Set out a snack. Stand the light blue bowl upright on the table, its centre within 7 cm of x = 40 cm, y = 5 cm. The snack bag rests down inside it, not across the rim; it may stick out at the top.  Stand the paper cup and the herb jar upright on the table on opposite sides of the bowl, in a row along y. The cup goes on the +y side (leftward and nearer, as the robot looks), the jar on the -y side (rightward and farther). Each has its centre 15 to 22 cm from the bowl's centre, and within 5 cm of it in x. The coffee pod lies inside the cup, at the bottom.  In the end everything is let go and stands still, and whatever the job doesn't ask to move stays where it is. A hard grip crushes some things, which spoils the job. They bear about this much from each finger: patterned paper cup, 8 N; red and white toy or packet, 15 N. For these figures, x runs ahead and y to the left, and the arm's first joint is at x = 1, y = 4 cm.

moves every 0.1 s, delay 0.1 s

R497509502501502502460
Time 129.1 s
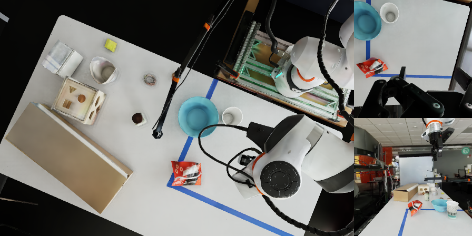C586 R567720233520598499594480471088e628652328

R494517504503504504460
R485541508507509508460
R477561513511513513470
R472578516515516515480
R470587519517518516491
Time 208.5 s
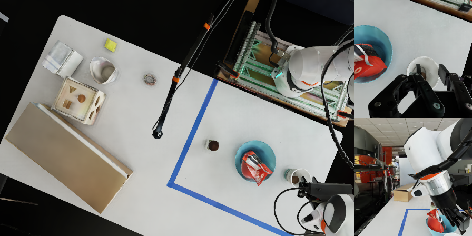C586 R628782212504589546600498494038e626656279

R498490499
R498498498
R498500498
R498501498
R498501498
R498501497
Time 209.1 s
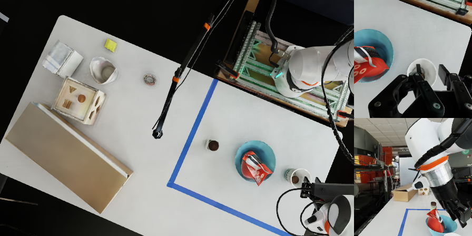C586 R628779212504589546600498494038e625654282

R498501496
R498501496
R498501497
R498501499
hold
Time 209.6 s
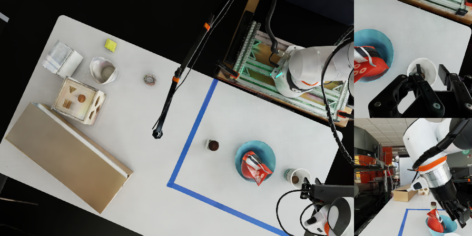C586 R628780211504588547600499494038e625655281

hold
hold
hold
hold
hold
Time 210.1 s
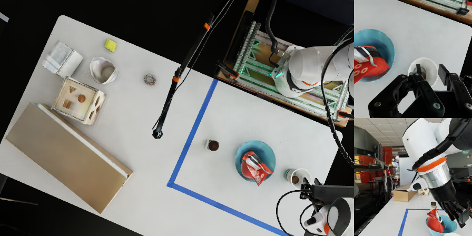C586 R628780211503588547600500494038e625655281

hold
hold
hold
hold
hold
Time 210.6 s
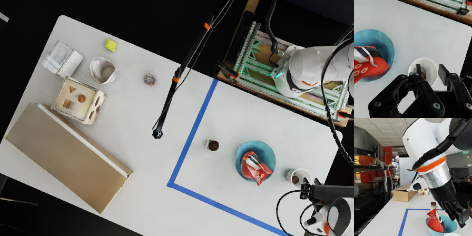C586 R628780211503588547600500494038e625655281

hold
hold
hold
hold
hold
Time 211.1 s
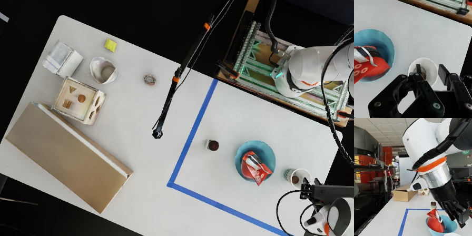C586 R628780211503588547600500494038e625655281

done
